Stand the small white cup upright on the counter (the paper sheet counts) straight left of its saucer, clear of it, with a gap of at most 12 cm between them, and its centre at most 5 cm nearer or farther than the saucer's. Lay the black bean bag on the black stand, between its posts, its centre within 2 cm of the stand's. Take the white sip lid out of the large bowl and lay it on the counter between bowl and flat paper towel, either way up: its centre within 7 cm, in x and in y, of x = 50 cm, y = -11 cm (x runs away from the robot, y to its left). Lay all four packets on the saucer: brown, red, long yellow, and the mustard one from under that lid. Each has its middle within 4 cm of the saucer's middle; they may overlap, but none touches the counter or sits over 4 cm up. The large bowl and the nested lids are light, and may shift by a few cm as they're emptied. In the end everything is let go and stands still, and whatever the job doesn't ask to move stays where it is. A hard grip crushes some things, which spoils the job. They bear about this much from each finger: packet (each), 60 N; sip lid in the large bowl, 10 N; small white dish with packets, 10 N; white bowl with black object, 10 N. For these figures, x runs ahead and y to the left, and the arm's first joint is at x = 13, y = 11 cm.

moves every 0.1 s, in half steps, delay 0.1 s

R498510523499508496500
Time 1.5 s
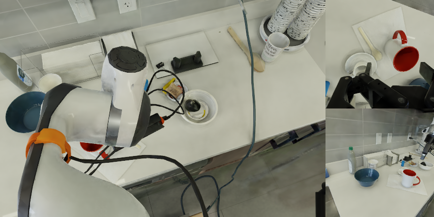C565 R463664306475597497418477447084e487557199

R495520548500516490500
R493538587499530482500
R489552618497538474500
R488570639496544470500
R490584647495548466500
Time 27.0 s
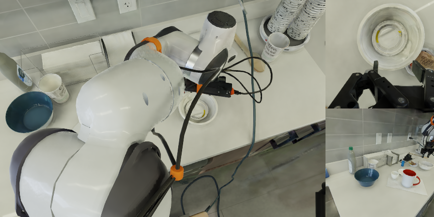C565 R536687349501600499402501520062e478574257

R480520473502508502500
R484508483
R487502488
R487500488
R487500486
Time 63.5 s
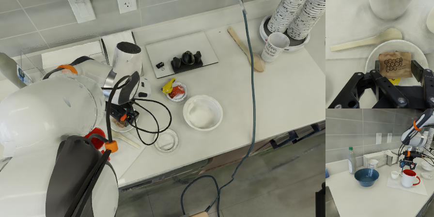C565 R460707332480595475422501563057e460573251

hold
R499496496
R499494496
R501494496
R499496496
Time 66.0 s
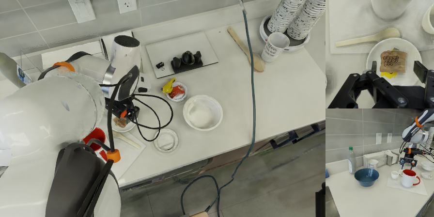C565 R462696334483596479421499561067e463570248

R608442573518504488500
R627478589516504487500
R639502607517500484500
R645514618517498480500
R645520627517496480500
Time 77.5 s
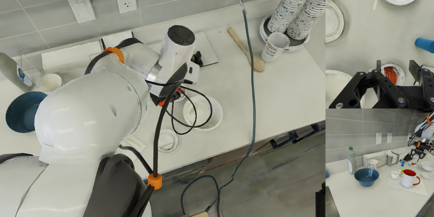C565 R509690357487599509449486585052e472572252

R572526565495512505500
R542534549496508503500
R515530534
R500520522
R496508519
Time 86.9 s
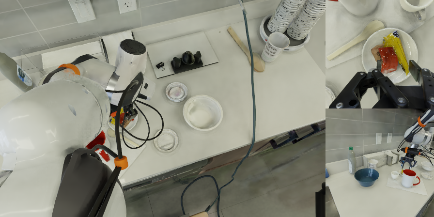C565 R464698338480597489449499586052e465568246

R574432504502500491500
R604460510502500491500
R621480515502498489500
R637492522502494487500
R648498528501492485500
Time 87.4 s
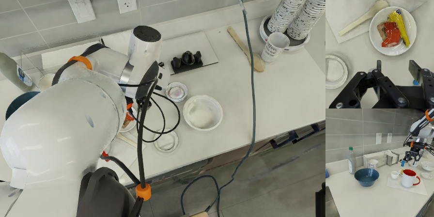C565 R481689342484598494449497586052e470566244

R651500534501492485500
R652504537501490484500
R646504537501490484500
R638504538501492485500
R627506536499492486500
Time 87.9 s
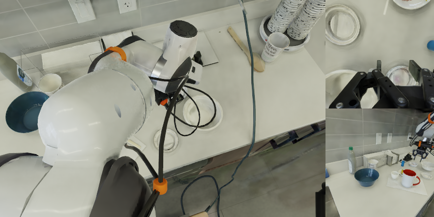C565 R512689349492600498445497583052e473571251

R619506536500492488500
R594526531500494490500
R572546527500494492500
R540564519500496492500
R520576519502496491500
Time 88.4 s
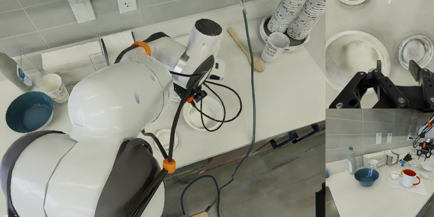C565 R527695352497600499443499582052e475576259

R499560527502496491500
R487542535503496493500
R481518540
R482504542
R487496537
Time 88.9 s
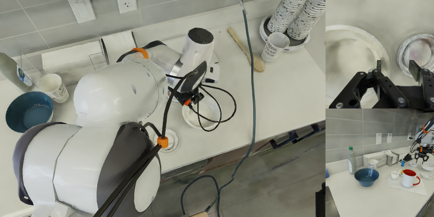C565 R525702357499600499440500580052e474581264

R490496531
R494498520
R496500511
R497500507
R499498504
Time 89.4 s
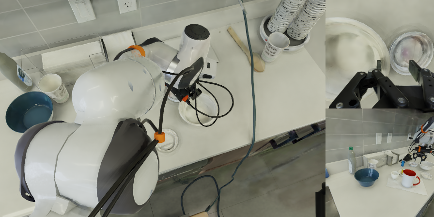C565 R524702360500600500439500580052e473582265

R499498504
R499498504
R499498504
hold
hold
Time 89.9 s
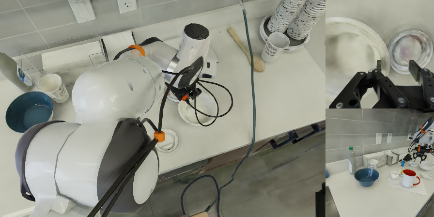C565 R524702360500600501441500581052e473582265

hold
R501472496
R503444493
R506412489
R507388482
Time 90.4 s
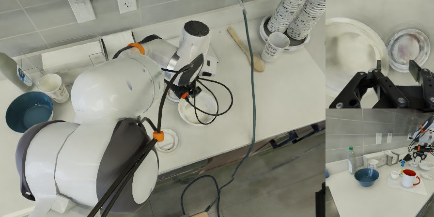C565 R524696361501600500441500581052e473581263

R502394481
R500408480
R498442480
R499470482
R499488484
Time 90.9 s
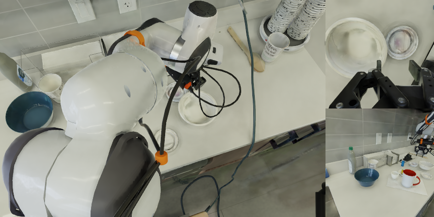C565 R525683361500600501442499581052e474576259

R501496484
R499498486
R500498488
R498496490
R499496494
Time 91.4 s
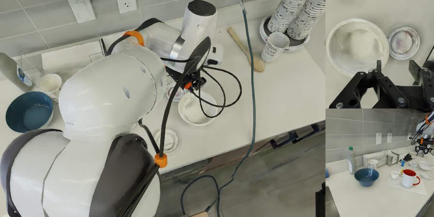C565 R525683359501600499441501581052e474576258

R497496496
hold
hold
hold
R503502504
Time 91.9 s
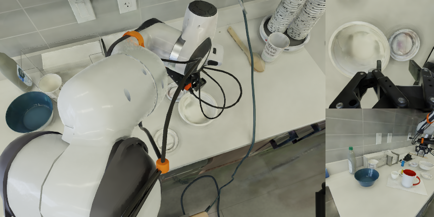C565 R524682358500600500441500581052e474575257

R503502504
R503502506
R503502506
R503502504
R503502504
R502502502
hold
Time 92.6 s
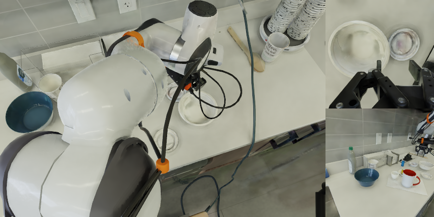C565 R525682359500600500441500581052e474575257

hold
hold
hold
hold
hold
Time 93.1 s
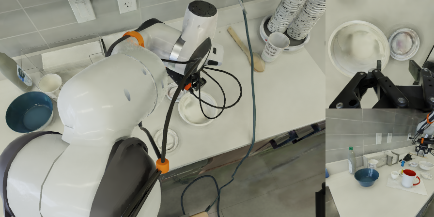C565 R525682359500600500441500581052e474575257

hold
hold
hold
hold
hold
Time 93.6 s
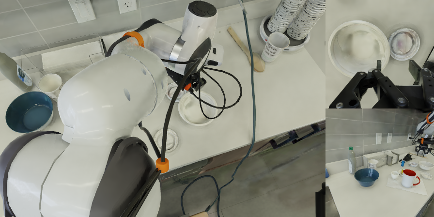C565 R525682359500600500441500581052e474575257

done
